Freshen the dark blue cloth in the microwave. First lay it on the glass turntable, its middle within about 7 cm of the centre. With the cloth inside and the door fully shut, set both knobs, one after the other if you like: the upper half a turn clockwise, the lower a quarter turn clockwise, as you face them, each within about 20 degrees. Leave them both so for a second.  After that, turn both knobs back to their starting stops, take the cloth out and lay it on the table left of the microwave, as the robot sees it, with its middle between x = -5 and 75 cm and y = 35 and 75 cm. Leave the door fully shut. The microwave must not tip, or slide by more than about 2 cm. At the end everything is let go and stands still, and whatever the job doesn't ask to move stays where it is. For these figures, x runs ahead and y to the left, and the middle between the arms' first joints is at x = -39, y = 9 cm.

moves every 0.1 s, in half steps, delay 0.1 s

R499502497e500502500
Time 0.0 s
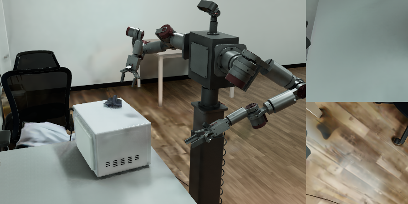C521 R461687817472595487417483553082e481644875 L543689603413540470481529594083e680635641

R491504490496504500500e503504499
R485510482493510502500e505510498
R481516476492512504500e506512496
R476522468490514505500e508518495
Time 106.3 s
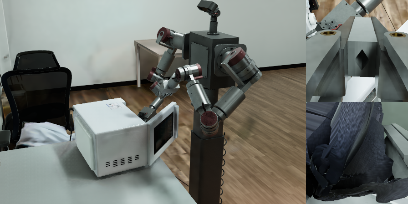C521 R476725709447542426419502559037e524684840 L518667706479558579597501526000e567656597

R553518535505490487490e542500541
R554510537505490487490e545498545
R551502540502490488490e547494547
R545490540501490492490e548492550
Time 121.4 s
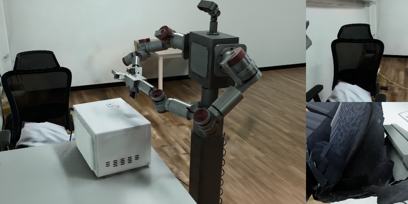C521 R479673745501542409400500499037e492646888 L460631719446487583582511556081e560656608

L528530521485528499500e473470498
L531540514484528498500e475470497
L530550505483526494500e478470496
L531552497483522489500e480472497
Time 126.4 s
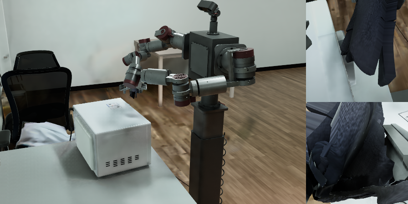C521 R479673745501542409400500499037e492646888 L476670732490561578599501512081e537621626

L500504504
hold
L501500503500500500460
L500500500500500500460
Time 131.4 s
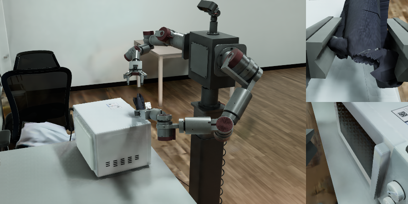C521 R478666758501542409400501500074e498632899 L492677665463530588593504537035e587658585

L557526334478478513490e624488454
L559522351474482512490e613478461
L557514368473486509490e597472468
L553506392476488508490e579470476
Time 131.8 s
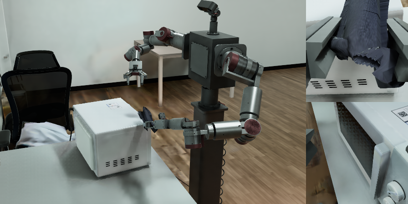C521 R478666758501542409400501500074e498632899 L504680634449539577586521546035e609656577

L545504414479492505490e565472481
L533504440482496502490e543476486
L520502465489498502490e526486493
L507500486e511494498
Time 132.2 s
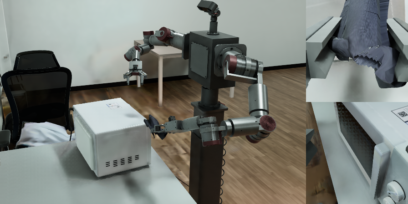C521 R478666758501542409400501500074e498632899 L510680621445546569583530546035e620652574

L503500497
hold
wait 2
L495506496499498502490e501504503
L484520486497496508490e504518512
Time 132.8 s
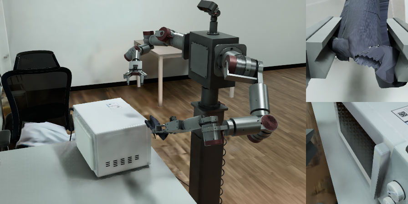C521 R478666758501542409400501500074e498632899 L511681620444547569583531546035e621652575

L475544476493494514490e505534525
L469566467489490517490e509546540
L471588464487486519490e514554550
L480608463485486518490e516558559
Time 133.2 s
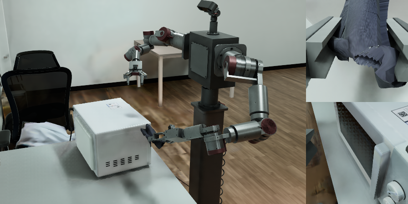C521 R478666758501542409400501500074e498632899 L504693612434545560575547547035e622659581

L495624468483486511490e516556566
L506632477483488506490e517552568
L518630487483490505490e518544566
L527616497485492501490e520536561
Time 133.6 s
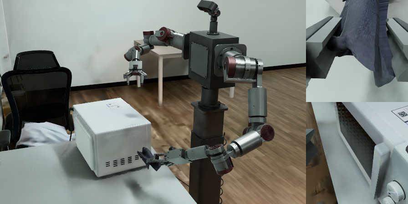C521 R478666758501542409400501500074e498632899 L504719606426547548566560545035e626669593

L528592506490494498490e515526550
L519556507494496498490e510514531
L507522505e504506512
L502506501
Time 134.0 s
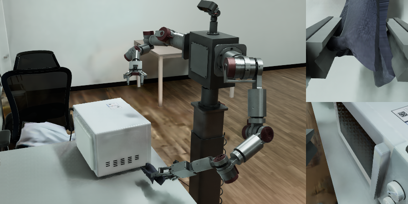C521 R478666758501542409400501500074e498632899 L509733606425551543566561543035e628674601

hold
hold
hold
L500512500
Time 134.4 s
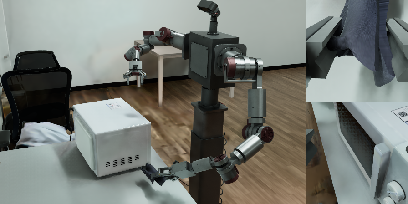C521 R478666758501542409400501500074e498632899 L509733606425551543566561543035e628674601

L500524500
L499524502
L499524502
L499526502
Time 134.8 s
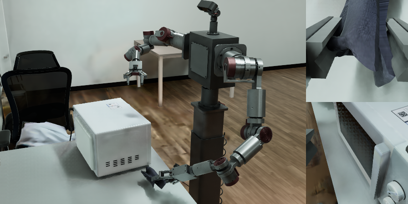C521 R478666758501542409400501500074e498632899 L509739606425551543566561543035e626675602

L497524501
L498514499500500500525
L498502499500500500525
L500500500500500500522
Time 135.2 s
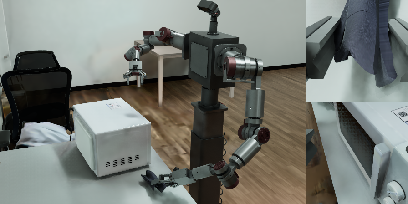C521 R478666758501542409400501500074e498632899 L509742606425551542566561543054e625676603

L500500500500500500505
hold
hold
hold
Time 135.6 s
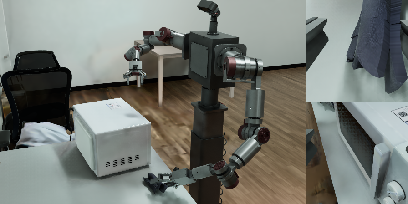C521 R478666758501542409400501500074e498632899 L509742606425551542566561543059e625676603

L508494495
L519488490
L521486489
L540472479
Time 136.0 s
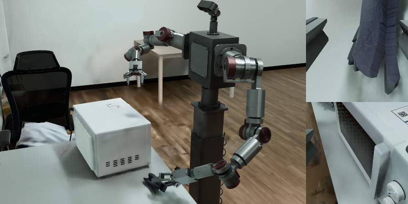C521 R478666758501542409400501500074e498632899 L510740606425550543566561543059e627675603

L557458468
L551444472
L535432481
L522442487
